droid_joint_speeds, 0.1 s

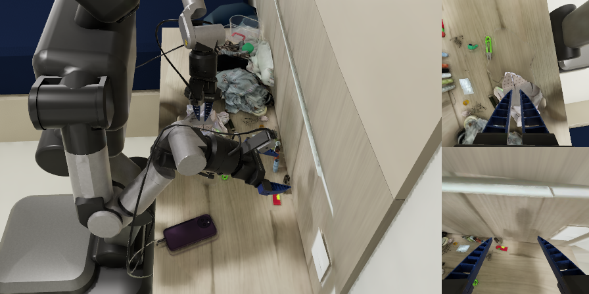R joints -6 -18 -3 -141 162 -80 97, 444 -216 261, 83 13 -54, 15 -99 -1, 102. L joints -74 74 -93 -125 -101 -46 -58, 252 138 109, -5 -31 -95, -98 19 -1, 16. Camera 255 -863 1149, 4 64 -77, 100 -6 0

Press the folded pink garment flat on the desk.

[0.00, 0.00, 0.00, 0.00, 0.00, 0.00, 0.00, 0.00, -0.09, 0.15, 0.06, 0.03, 0.29, -0.05, 0.27, 0.84]
